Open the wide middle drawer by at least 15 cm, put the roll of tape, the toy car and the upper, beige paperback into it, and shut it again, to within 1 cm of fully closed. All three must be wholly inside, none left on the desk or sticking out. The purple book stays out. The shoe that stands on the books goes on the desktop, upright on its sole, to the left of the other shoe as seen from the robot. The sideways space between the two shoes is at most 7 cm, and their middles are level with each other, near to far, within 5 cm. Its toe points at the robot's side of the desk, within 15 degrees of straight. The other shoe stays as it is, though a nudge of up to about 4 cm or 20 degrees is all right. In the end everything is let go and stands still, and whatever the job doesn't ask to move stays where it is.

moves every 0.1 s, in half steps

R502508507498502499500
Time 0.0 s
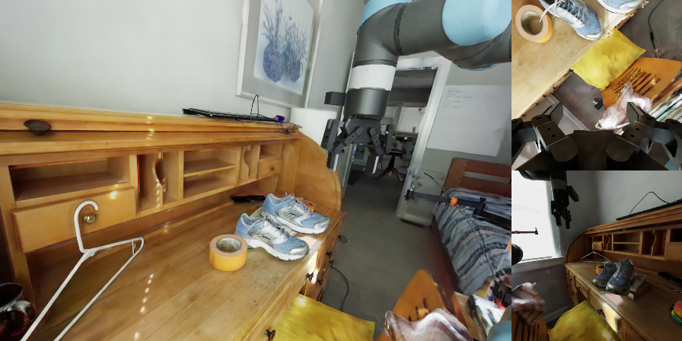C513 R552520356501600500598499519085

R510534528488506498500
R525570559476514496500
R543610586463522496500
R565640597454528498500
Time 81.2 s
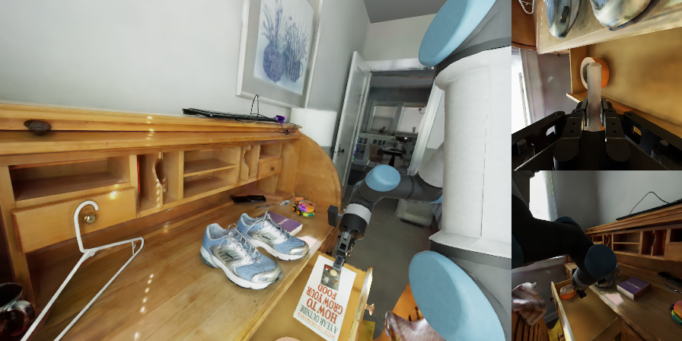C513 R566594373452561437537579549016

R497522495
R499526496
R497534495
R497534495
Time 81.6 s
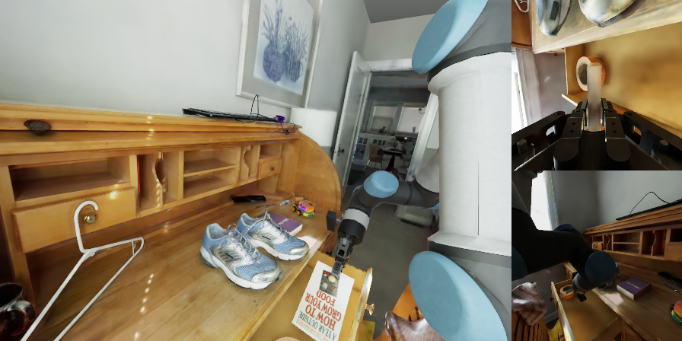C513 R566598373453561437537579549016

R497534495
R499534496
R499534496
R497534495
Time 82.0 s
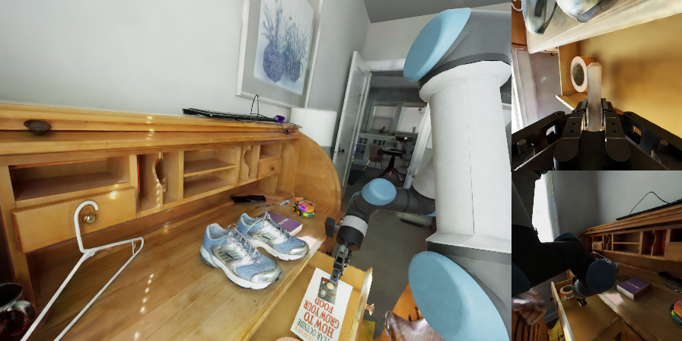C513 R566605373453561437537579549016

R497524495
R499520496
R499518497
R499518497
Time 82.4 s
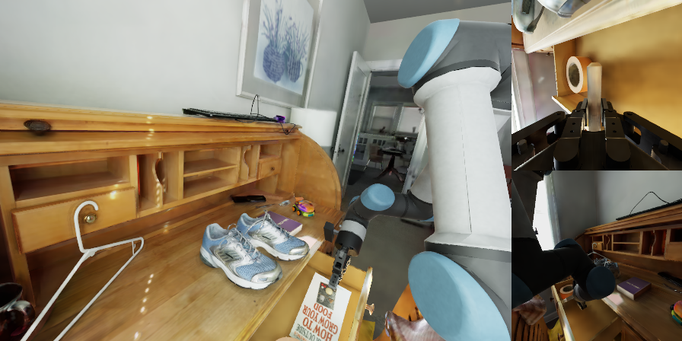C513 R566608372453561437537579549016

R499510497
R504512501500498500518
R505518504500498500518
R506526506500498500530
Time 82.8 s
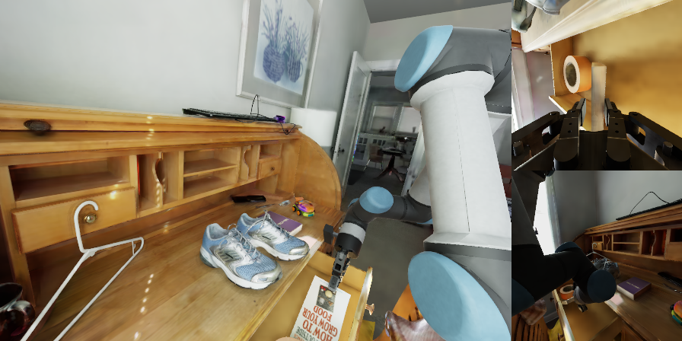C513 R566611373453561436536579550031

R508528509500500500521
R509532511500500500511
R509532511
R509532511
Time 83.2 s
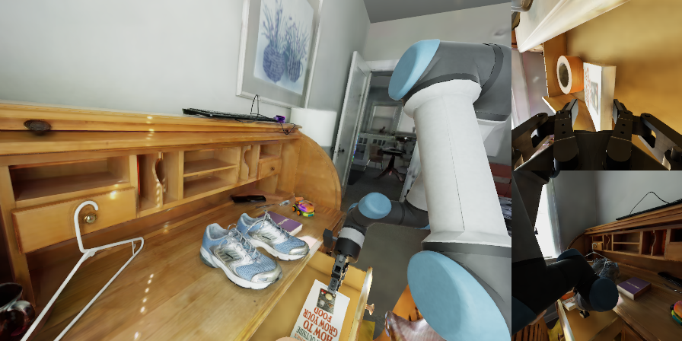C513 R567616374453561437536579549047

R506522506
R506524506
R504526506
R506534506
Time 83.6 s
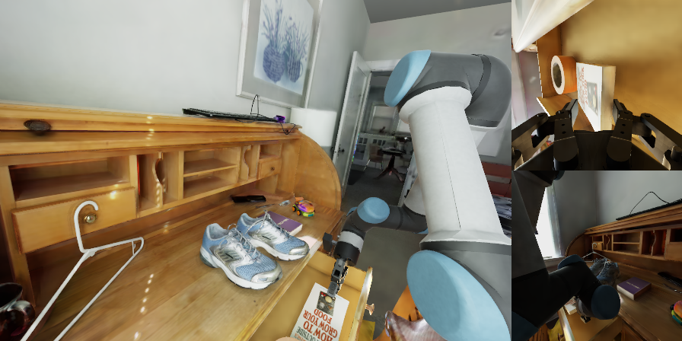C513 R568621376453561437536579550047

R504534506
R506534506
R506532506
R512520514
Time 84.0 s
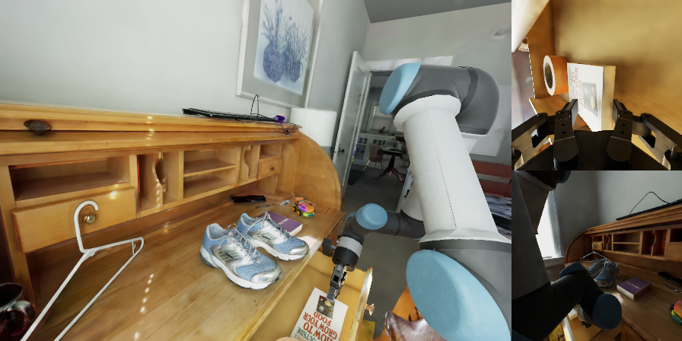C513 R569626376453561437536579549047

R517510520
R520502528
R517502520
R517500520
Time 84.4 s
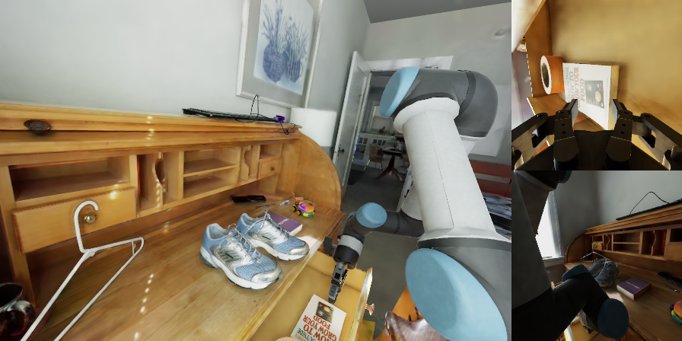C513 R572627381453561437536579550047

R518498521
R517488520
R511478512
R506476506
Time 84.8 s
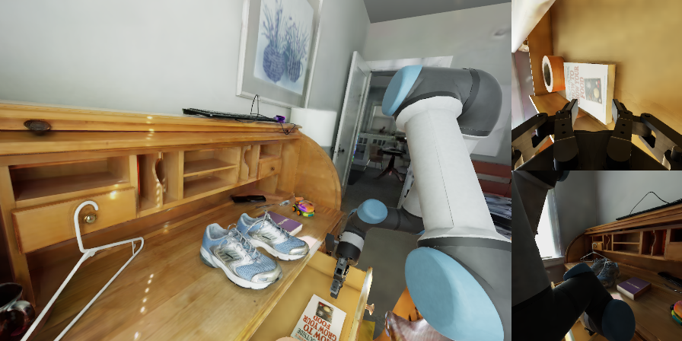C513 R574624383453561436536579549047

R504474506
R504472506
R504466506
R504466506
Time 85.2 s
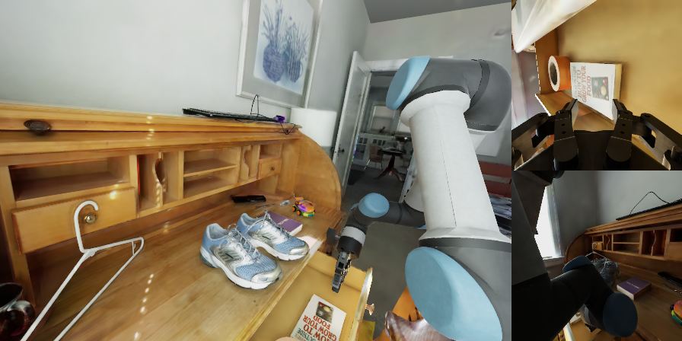C513 R574619384453561436536579549047

R504466506
R506468506
R506468506
R506466506
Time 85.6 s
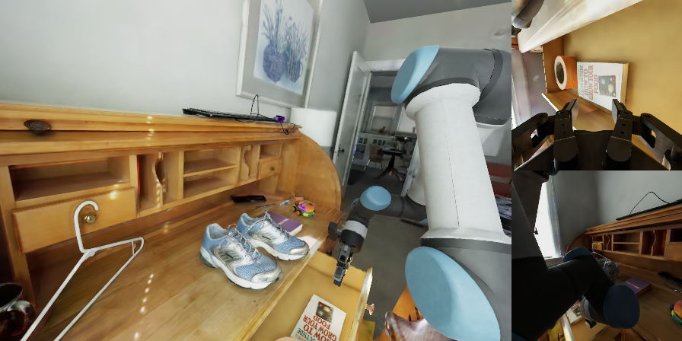C513 R575613385453561436536579549047

R503478505
R504478506503502497512
R504476508504502495512
R506466508506504496511
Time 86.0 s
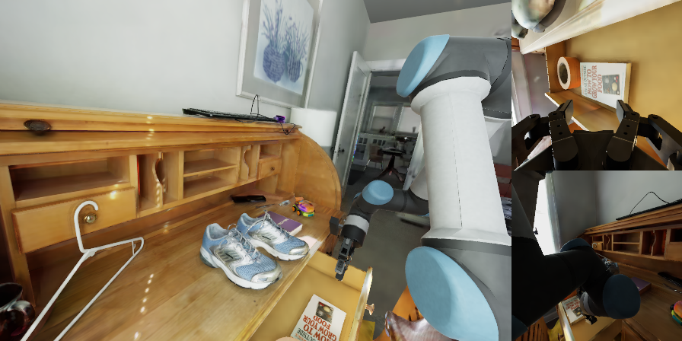C513 R575609385453562438538578550059

R506468508505504497500
R504474506
R504476506504506495517
R506474506507508492517
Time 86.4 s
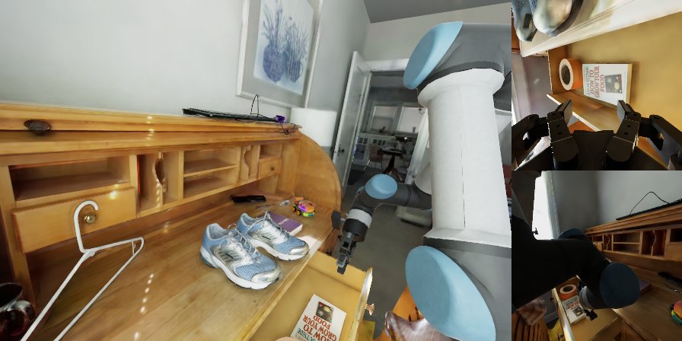C513 R576604387453565441541576551067

R508468509509512490515
R507468511511510491500
R504480506506508494500
R504480506508508494509
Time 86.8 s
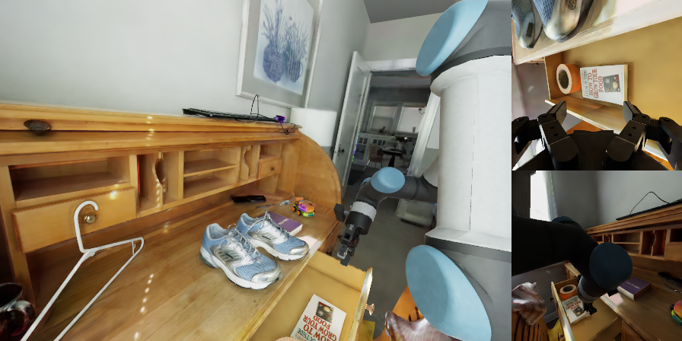C513 R577599388453571448548570553076

R506476506509510492509
R506478506508508494508
R503490503
hold
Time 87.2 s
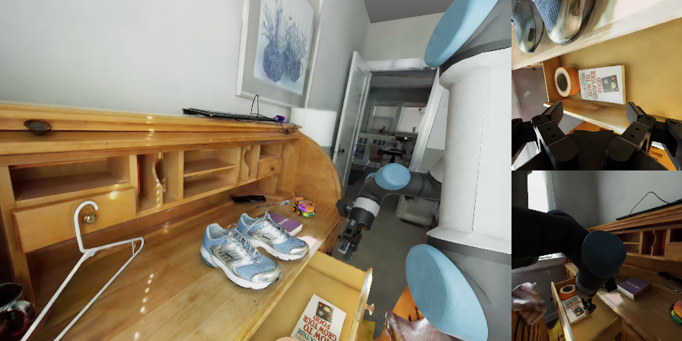C513 R578596389453574452552567553085

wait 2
R504500514501500496500
R511502556506502487500
R518500618515504473500
R522496678524510464500
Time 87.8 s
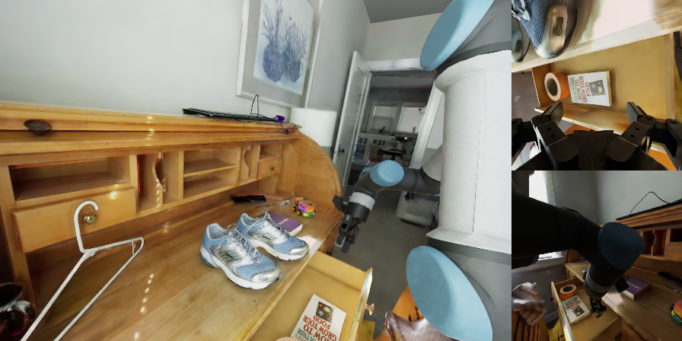C513 R580596402460581458559558556085

R518484721533514458500
R506470750539520458500
R490452762545524460500
R475436757547528465500
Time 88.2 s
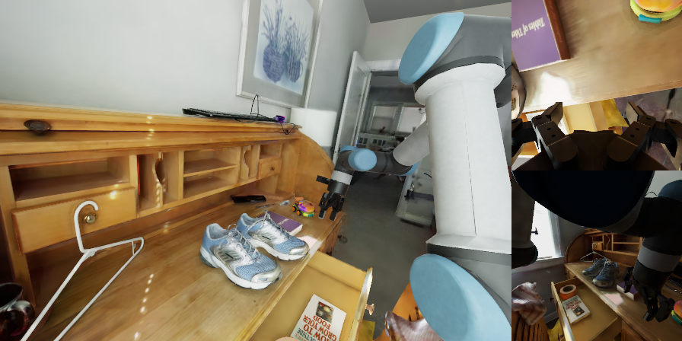C513 R581589447479597485578526557085

R461426734547530471500
R455424700544528481500
R456434652535522488500
R469456593523514493500
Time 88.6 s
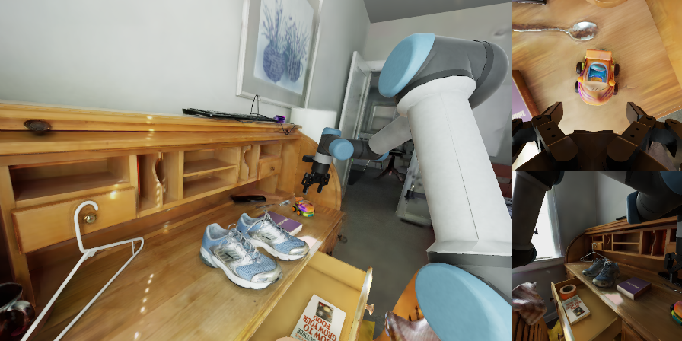C513 R574576481491599513588502547085

R485480539509506497500
R495498509
hold
hold
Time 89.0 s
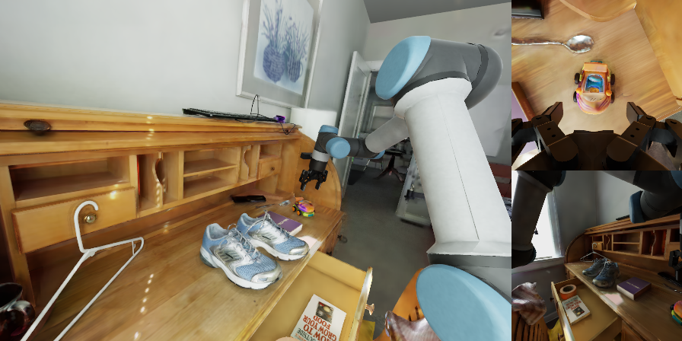C513 R573575484492599515589500545085

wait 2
R496524507500504500500
R489570513500512500500
R486590517500516500500
R491560510500510500500
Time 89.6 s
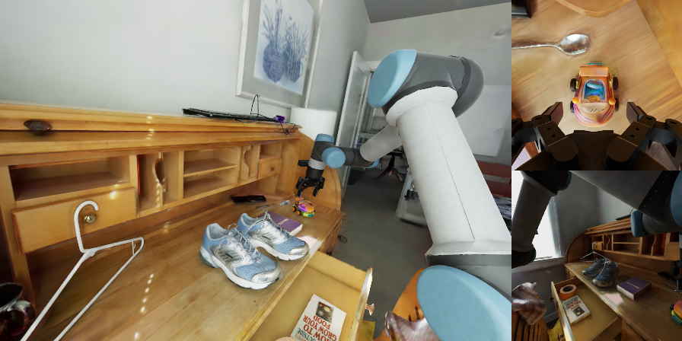C513 R571586486493599516592500539085

R497520501
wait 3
R500506500
R499514502
R499522502
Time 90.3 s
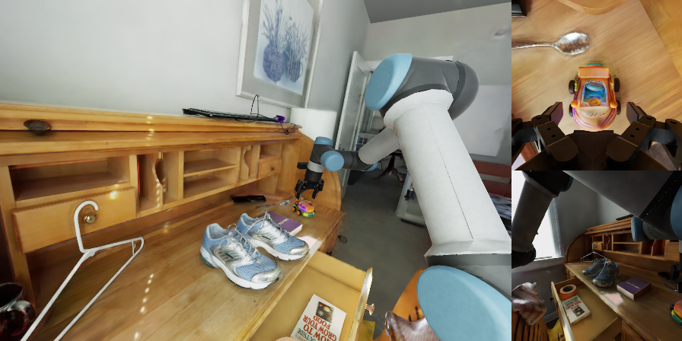C513 R571588487493598516592500539085

R497524501
R497524503
R497524503
R499524504
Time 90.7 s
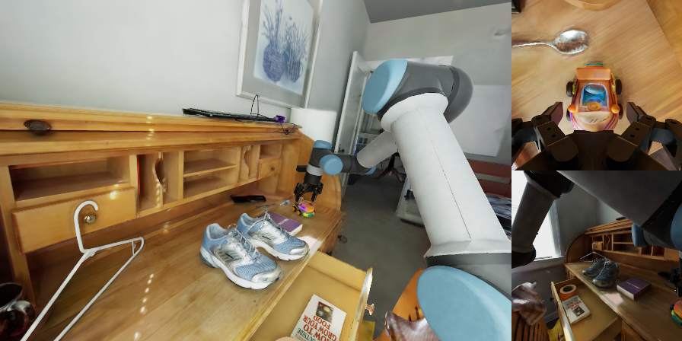C513 R571592487493599516592500539085

R497522503
R497522503
R497522503
R499522504
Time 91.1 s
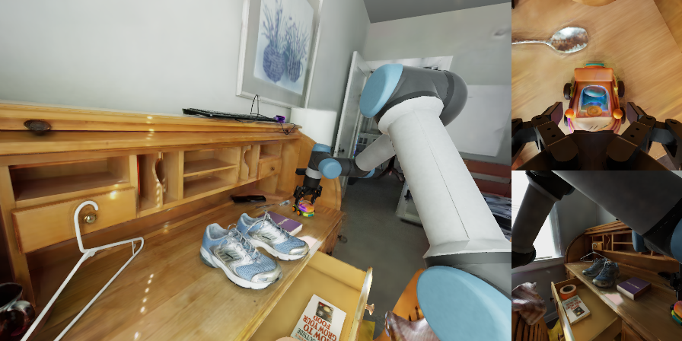C513 R570596488493599516592500539085

R499520504
R499514504
R497510503
R497506503500500500460
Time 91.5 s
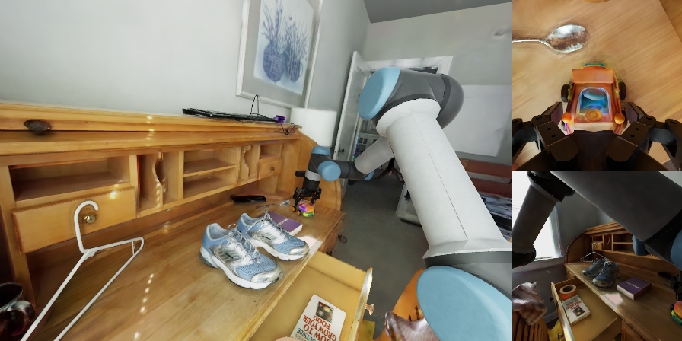C513 R570599488493599516592500539083

R497504501500500500460
R499500502500500500460
R500500500500500500460
R500502500500500500460
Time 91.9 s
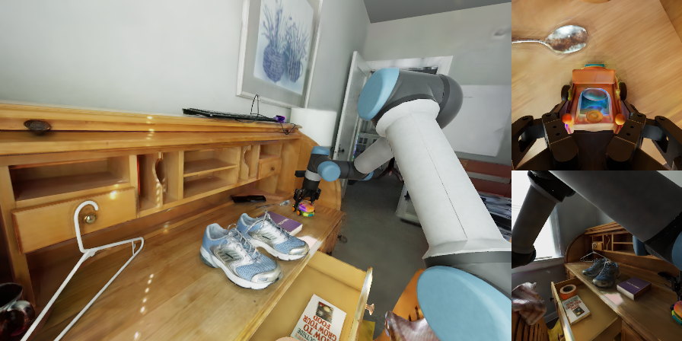C513 R570599488493599516592500539069

R500502500500500500460
hold
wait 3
R500488500
R500476500
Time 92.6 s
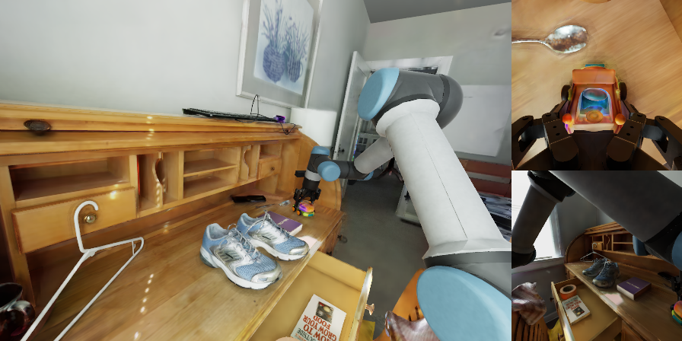C513 R570598488493599515592500539069

R500466500
R499462502
R499460502
R501470504
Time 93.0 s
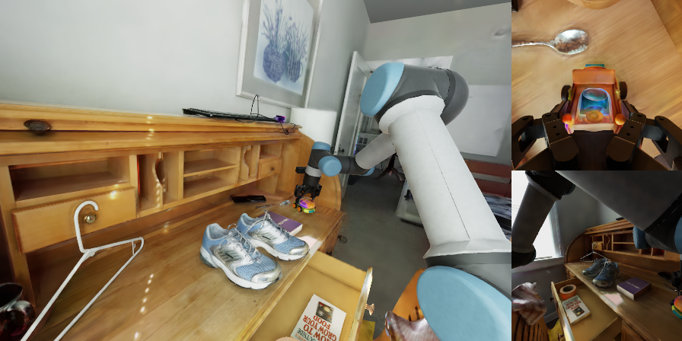C513 R570593488493599515592501539069

R501480504
R499488504
R499490502
R499490502
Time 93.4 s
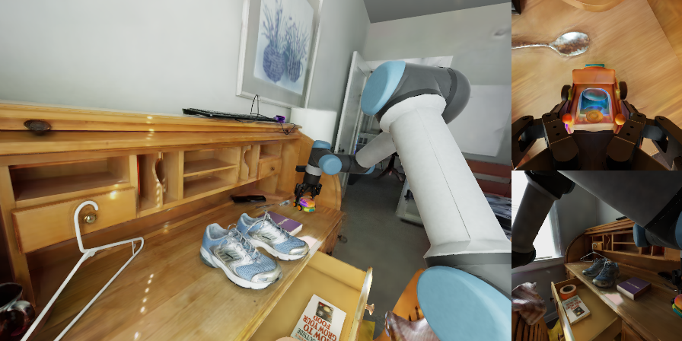C513 R570592488493599515592500539069

R501494503
R499496502
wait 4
R502498494
R506496475500496500490
R512492445500488500490
